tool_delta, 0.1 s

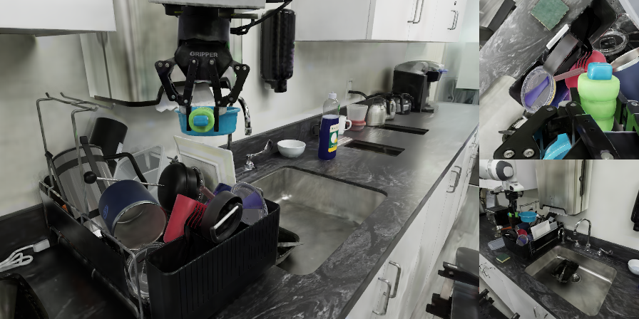R -57 109 473, -4 99 -12, -100 -5 -5, 36. Camera 435, 0 34 94, 100 1 0

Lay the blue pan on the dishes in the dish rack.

R529529503495513499464
